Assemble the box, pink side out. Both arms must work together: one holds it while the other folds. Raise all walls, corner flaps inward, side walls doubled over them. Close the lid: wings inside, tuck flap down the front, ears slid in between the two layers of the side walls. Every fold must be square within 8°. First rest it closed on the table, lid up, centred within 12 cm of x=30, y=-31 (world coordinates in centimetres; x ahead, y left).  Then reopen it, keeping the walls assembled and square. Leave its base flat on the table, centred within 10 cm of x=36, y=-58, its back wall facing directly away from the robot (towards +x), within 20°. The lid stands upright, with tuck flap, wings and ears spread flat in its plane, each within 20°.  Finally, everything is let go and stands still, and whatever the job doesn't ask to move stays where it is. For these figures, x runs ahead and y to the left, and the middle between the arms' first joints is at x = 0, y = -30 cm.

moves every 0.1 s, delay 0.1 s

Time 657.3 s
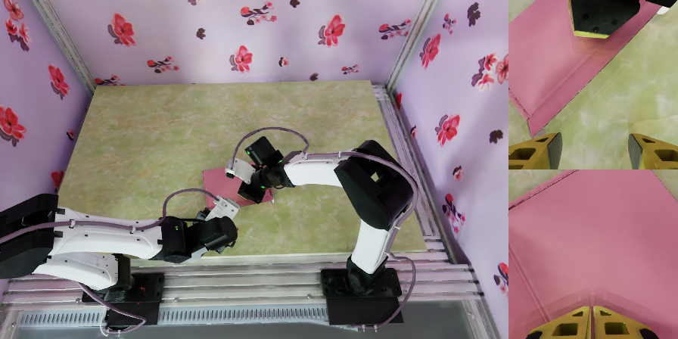C557 R488705362446582519535501594000 L478695335529571564578521441046

R503502501501502497500 L462521516513529558500
R503502501501502497500 L462523522512527555500
R503502501501502497500 L463523527512524552500
R503502501501502497500 L465521526510520545500
R503502501501502497500 L468519522508517539500
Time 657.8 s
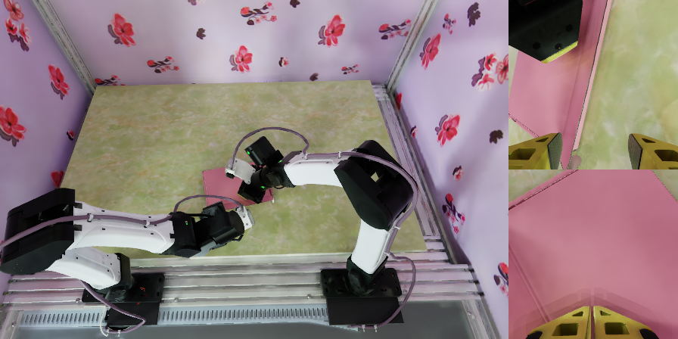C557 R488705362446582519535501594000 L480698339523572565534557425046

R503502501501502497500 L467518515506510532500
R503502501501502497500 L466518509503504526500
R503502501501502497500 L465519505502500522500
R503502501501502497500 L464519505501497520500
R503502501501502497500 L463520504500496520500
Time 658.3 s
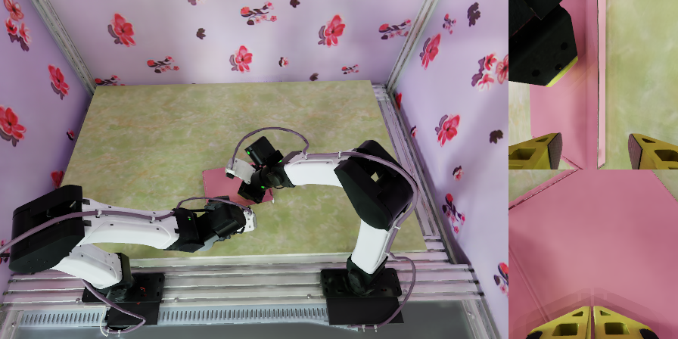C557 R488705362446582519535501594000 L481697343523570567515566426046

R503502501501502497500 L462520504500495519500
R503502501501502497500 L463518503500495518500
R503502501501502497500 L467515500500496516500
R503502501501502497500 L472514497499498514500
R503502501501502497500 L477513495498499511500
